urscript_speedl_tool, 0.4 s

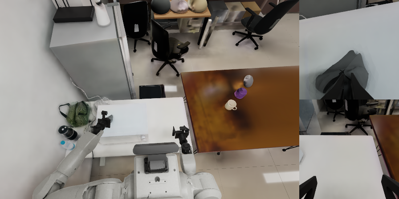R 247 1226 415, -8 38 92, 100 1 8, 89. L -359 1183 475, 9 70 71, 99 3 -15, 9. Camera 1490, 0 87 49, 100 0 0

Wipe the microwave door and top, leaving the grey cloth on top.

speedl(in_tool([0.000, 0.000, 0.000, 0.00, 0.00, 0.00]), a=5) # right
rq_move(3) # right
speedl(in_tool([0.019, 0.112, 0.015, -0.07, 0.02, 0.09]), a=5) # left
rq_move(255) # left
